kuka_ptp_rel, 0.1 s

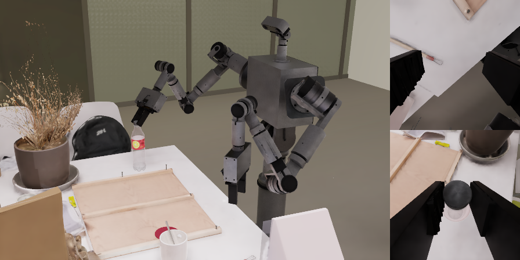R joints 129 -76 -71 -108 30 106 -1, 502 -287 241, 61 25 -75, 38 -92 0, 29. L joints 47 74 -93 -113 -52 145 -8, 340 442 203, -2 -1 -100, -70 -71 2, 72. Camera 942 1673 928, -32 -88 -34, -94 35 0

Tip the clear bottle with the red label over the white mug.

R: PTP_REL {A1 0.89, A2 0.22, A3 0.16, A4 -0.13, A5 0.11, A6 1.04, A7 0.18}
R: GRIP(24.4)
